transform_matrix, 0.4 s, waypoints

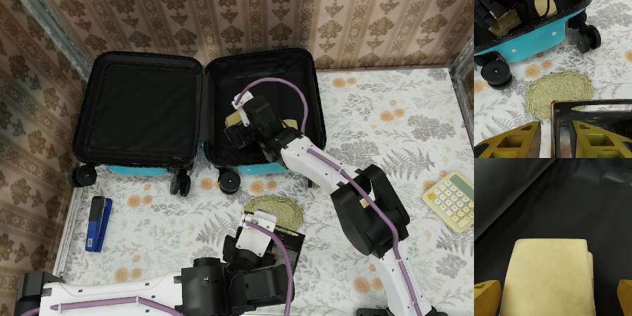R 503 71 84, 65 44 -62, 59 -81 4, 82. L 166 19 201, 74 -21 -64, -30 -95 -4, 19. Camera 14 -12 898, 41 11 -90, 5 -99 -10
right matrix: 0.487 0.586 0.648 0.503 0.390 -0.810 0.439 0.071 0.782 0.039 -0.623 0.084; gripper: 0.082
left matrix: 0.604 -0.304 0.737 0.166 -0.224 -0.952 -0.209 0.019 0.765 -0.039 -0.643 0.201; gripper: 0.019

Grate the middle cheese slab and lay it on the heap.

right matrix: 0.496 0.611 0.617 0.498 0.403 -0.791 0.460 0.075 0.769 0.020 -0.639 0.074; gripper: 0.070
left matrix: 0.615 -0.322 0.720 0.166 -0.208 -0.947 -0.245 0.018 0.760 0.001 -0.650 0.200; gripper: 0.000
